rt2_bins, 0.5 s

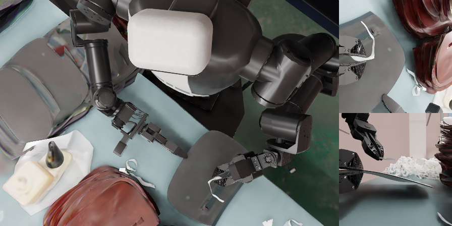R 234 116 71, 11 99 -6, -1 -6 -100, 2. L 254 241 108, 48 -42 -77, -67 -74 -2, 8. Camera 347 118 1264, -18 -10 -98, -46 89 0

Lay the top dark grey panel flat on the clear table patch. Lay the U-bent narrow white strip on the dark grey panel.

0 128 129 106 121 129 129 255 115 115 100 128 128 128 255
